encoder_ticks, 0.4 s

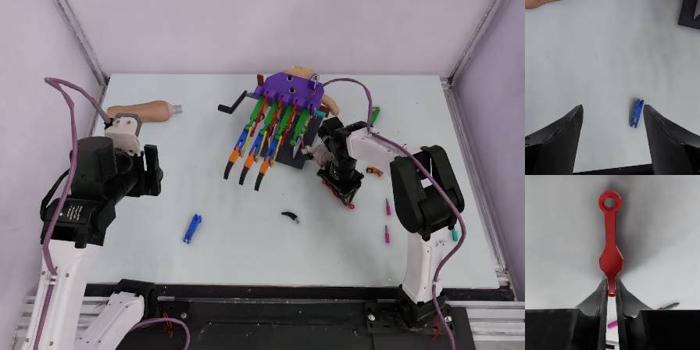R joints 24 115 79 -54 0 -18, 307 -186 18, 0 -1 -100, 67 -75 1, 6. L joints -5 47 62 -49 0 0, 241 284 268, 83 -9 -55, -10 -99 1, 62. Camera -174 18 958, 51 2 -86, 2 -100 -1
2316,3362,2947,1429,2052,1842,6,1991,2581,2750,1494,2052,2049,62

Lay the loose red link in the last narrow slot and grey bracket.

2317,3331,2989,1362,2046,1843,0,1991,2581,2750,1494,2052,2049,63
